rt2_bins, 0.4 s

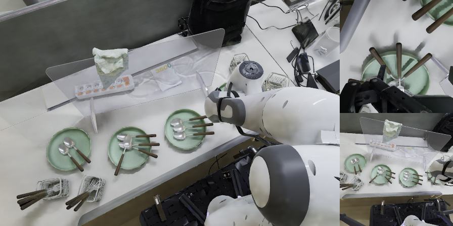R 375 -223 174, 8 -7 -99, 85 52 3, 89. Camera 138 173 1039, 34 -17 -92, -45 -89 0

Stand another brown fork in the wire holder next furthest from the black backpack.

0 129 109 126 120 124 127 0
